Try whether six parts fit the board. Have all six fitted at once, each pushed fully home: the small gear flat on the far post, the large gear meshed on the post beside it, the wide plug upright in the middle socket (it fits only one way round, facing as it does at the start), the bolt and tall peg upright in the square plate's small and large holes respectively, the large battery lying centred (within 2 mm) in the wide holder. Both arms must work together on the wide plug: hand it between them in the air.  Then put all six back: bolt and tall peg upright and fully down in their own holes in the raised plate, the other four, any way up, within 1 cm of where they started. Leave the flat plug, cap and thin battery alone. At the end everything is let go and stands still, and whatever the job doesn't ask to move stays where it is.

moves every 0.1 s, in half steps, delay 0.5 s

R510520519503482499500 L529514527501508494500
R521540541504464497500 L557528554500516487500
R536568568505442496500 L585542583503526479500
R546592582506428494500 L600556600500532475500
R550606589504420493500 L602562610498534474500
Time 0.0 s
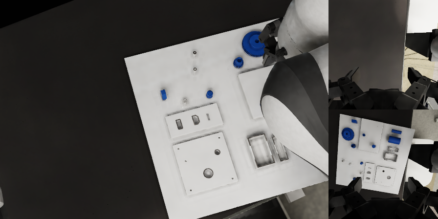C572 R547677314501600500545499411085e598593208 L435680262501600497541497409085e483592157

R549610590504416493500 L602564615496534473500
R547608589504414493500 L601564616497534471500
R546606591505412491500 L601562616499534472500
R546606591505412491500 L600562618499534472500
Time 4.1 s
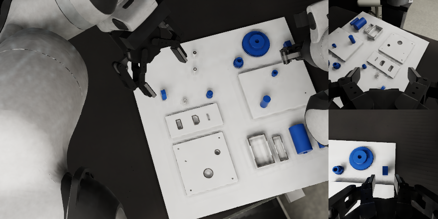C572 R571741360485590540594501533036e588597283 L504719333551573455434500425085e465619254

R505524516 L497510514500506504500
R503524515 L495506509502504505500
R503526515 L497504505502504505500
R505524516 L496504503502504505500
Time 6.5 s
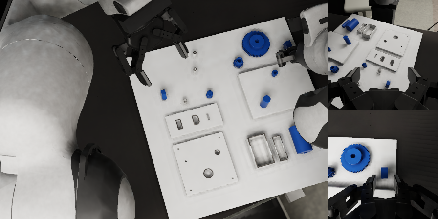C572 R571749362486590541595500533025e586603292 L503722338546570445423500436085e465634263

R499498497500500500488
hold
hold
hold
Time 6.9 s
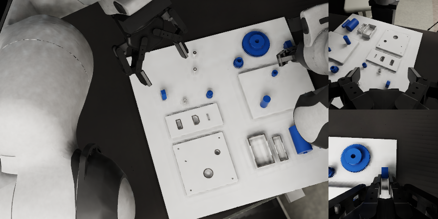C572 R571749362486590541595500533012e585603291 L503723338546570445423500436085e465634263

hold
R498488499
R499476502
R488454493
R477436483
R466422470
R459414462
R470430463
R462444457496498500490
R454458450496492500490
R458472452494492499490
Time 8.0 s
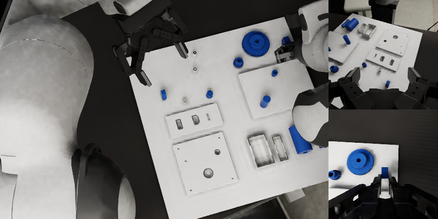C572 R568743362485590542594500534012e585599286 L503723338546570445423500436085e465634263

R452482451495488497490
R445488450497486496490
R448494453497488496490
R438496450497486496490
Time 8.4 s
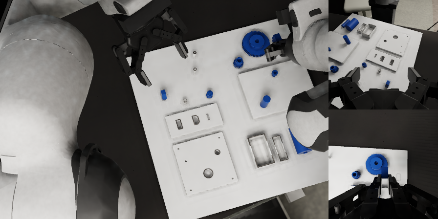C572 R561734358484589542594500535012e583593277 L503723338546570445423500436085e465634263

R433494452499484497490
R445494459499486497490
R441494459501484498490
R434492457501482498490
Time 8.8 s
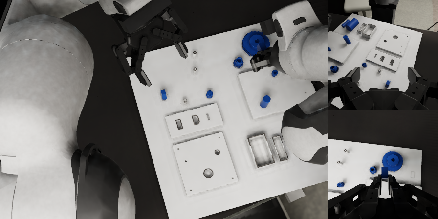C572 R550732351481590539591501542012e581591271 L503722339546570446423500436085e465634263

R440492460501484498490
R437492461503484499490 L513500500500500500465
R440492463503486499490 L524500502500500500465
R444494465502486501490 L532502504500500500469
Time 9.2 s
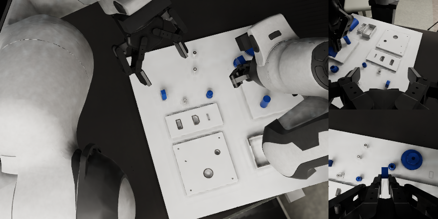C572 R540732344478590537587501549012e577590269 L503722339546570446423500436085e465634263

R454494472502488501490 L532502504500498500479
R464492478502492501490 L528502506500496500488
R472492485502494501490 L524502511
R474492486502494501490 L521502511
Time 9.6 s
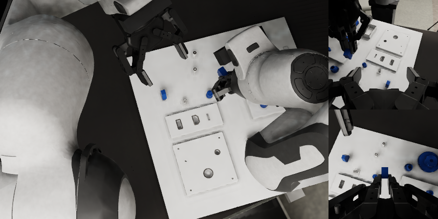C572 R530732338476591535583500556012e574590267 L503722338545570445423500436072e466634263

R477492488 L518502512
R481494489502496501490 L517502514
R480494491502496501490 L519504515
R480494491502494501490 L519504515
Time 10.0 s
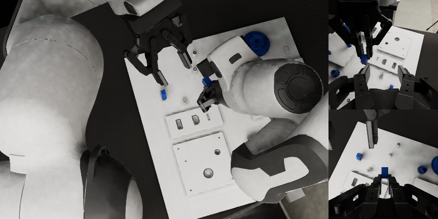C572 R524732334474591533579501561012e572590266 L507722337544570444422499437051e467634263

R480494491 L522504514
R485494494 L519504515
R490494497 L515504515503494499500
R494494499 L512506516503494499500
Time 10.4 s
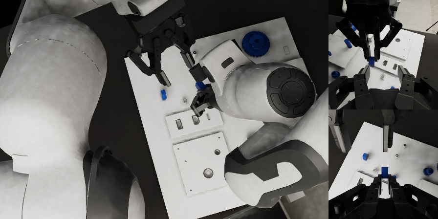C572 R521732332473591533578501562012e571589265 L508722337544570444422499437051e468634263

R496494500 L512506516504494497500
R497494501 L512506516504496497500
R496494500 L509504512
R497494501 L507504508
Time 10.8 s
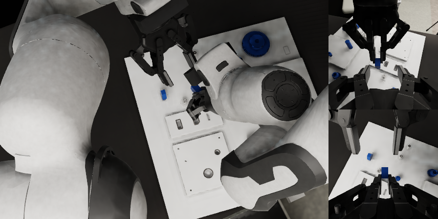C572 R519732330472591532577500564012e570589265 L509722337544570444422499437051e468634263

R497496501 L506504506
L503504504
L501504503
hold
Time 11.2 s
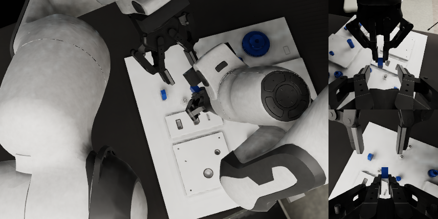C572 R519732330472590533577500564012e570589265 L510722338544571445423500436051e469634263

hold
hold
hold
hold
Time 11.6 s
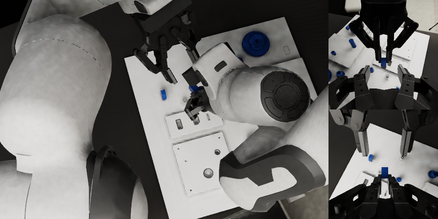C572 R518731331472590533577500564012e570589264 L511723339545571446423500436051e469635263

hold
hold
hold
L504506493499500502482
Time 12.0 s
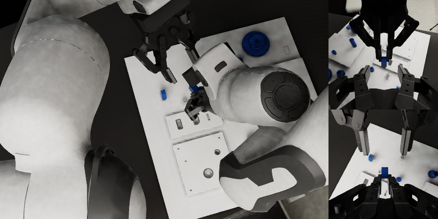C572 R518731330472590533577500564012e570589264 L511723339546571446423501436051e468635264

L507512488499500502482
L510518485499500502486
L513524480
L514526478
L514524478
L511518479
L509516480
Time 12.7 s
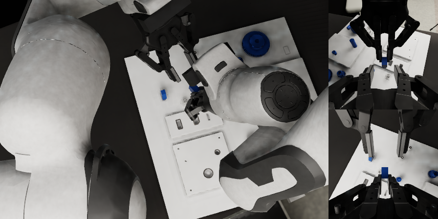C572 R518731330472590533577500564012e570589264 L511723339546570446423500436033e468636264

L509514480
L509514480
L506508481
L502504483
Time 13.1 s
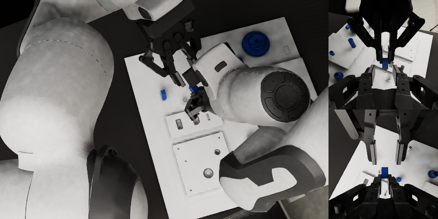C572 R518731330472590533577500564012e570589264 L513726338546570445423500436033e469636264

L501500485
L499498486
L499496486
L499496486
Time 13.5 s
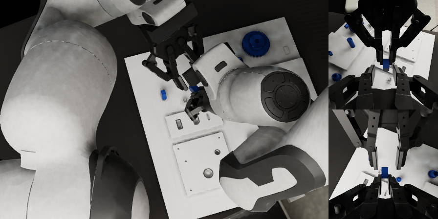C572 R518731331472590533577500564012e570589264 L515729336546570445424500435033e469636264

L499496486
L498498487
L497500489
L497504494
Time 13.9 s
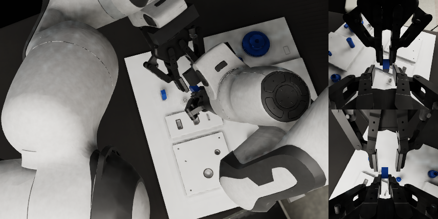C572 R518731331472590533577500564012e570589264 L515730336546570445424500435033e469635264

L496504498
L497504501
L498502504
L500502504
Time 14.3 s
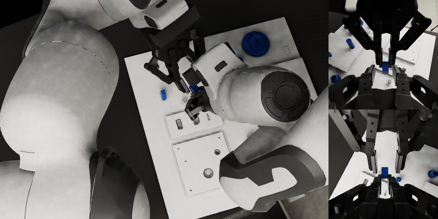C572 R518731331472590533577500564012e570589264 L515728335546571446424500435033e469633262

hold
hold
L501500503
L500500504
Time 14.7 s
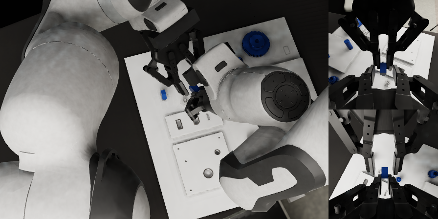C572 R518731331472590533577500564012e570589264 L515729334545571446423500436033e469632262

L500500504
L500500504
L500500504
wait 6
L500502500498500499467
L500502500498500499467
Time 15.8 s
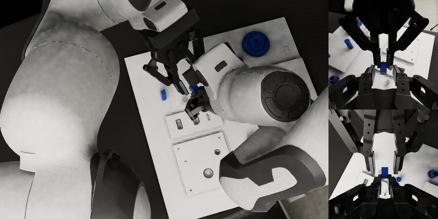C572 R518731331472590533577500564012e570589264 L515729335545571446423500436033e470632262

L501502498498500499470
L501500498498500499480
L501498498498500499488
L501498498498502499488
L501498498498500499488
hold
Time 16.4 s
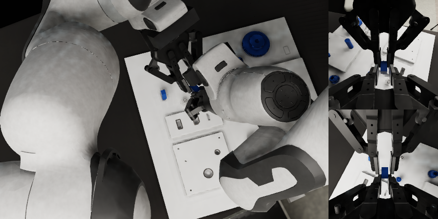C572 R518731331472590533577500564012e570589264 L515729335545571446424500436012e470633262

hold
hold
hold
hold
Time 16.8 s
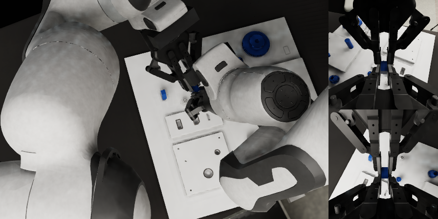C572 R518731331472590533577500564012e570589264 L515729335545571446423500436012e470633262

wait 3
R500500500500500500527
R500500500500500500527
R500500500500500500527
R500500500500500500518
R500500500500500500510
hold
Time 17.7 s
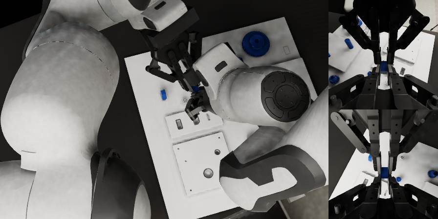C572 R518731331472590533577500564012e570589264 L515729335545571446423500436012e470633263

hold
hold
hold
hold
